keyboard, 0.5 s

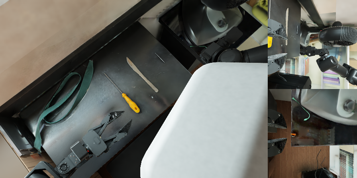R 357 944 375, 25 94 23, 67 0 -74, 24. L -28 749 83, 73 19 65, 67 0 -74, 35. Camera 877, 0 97 24, 100 0 0

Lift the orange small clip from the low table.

R> d2 f3 w2 e1 L> d1 r1 w2 x1
